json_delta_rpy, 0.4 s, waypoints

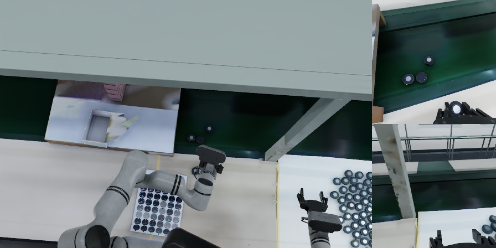R 421 -329 118, 79 21 -58, 26 -97 1, 64. L 395 36 54, 47 3 -88, 8 -100 1, 29. Camera 112 18 1459, 26 12 -96, 41 -91 0

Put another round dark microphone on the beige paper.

{"left": {"position": {"x": -32.5, "y": -11.5, "z": -33.1}, "rotation": {"roll": 0.1, "pitch": 0.4, "yaw": -0.3}, "grip": 0.28}}
